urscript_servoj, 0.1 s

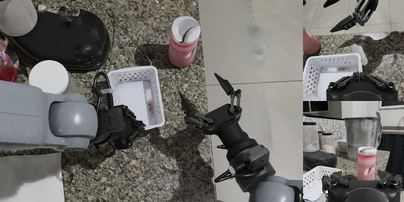R joints -19 32 -78 106 46 32 46, 470 -122 122, 89 40 -21, 41 -91 3, 89. L joints 149 63 -70 -103 -66 15 -7, 396 0 53, 21 -48 -85, -98 -9 -19, 4. Camera 113 -1 1072, 32 -2 -95, -5 -100 0
servoj([-0.3286, 0.5511, -1.3652, 1.8585, 0.7996, 0.5564, 0.8013]) # right
rq_move(0) # right
servoj([2.6031, 1.0946, -1.2192, -1.8040, -1.1565, 0.2630, -0.1175]) # left
rq_move(245) # left

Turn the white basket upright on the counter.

servoj([-0.3111, 0.5523, -1.3541, 1.8443, 0.8547, 0.5457, 0.7735]) # right
servoj([2.6204, 1.1044, -1.2145, -1.7851, -1.1489, 0.2573, -0.1221]) # left
rq_move(255) # left
